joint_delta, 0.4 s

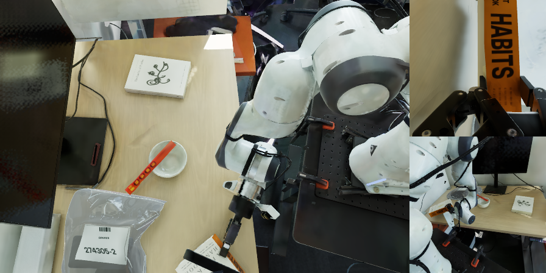R joints 1 50 15 -130 112 110 -96, 394 371 71, 16 97 -16, 3 16 99, 45. Camera 451 376 950, 10 -37 -93, -97 -25 0

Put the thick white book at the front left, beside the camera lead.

R503498511499513527495464
